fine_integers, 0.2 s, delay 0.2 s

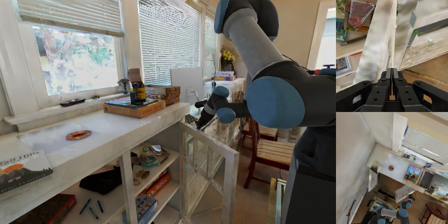R 510 -344 -114, 50 -18 -85, -34 -94 0, 2. Camera 134 534 270, 54 -79 -28, -83 -56 -4
51030,-34388,-11382,28854,-5076,8253,207

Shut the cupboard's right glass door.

52332,-31047,-11746,28739,-4073,9438,199
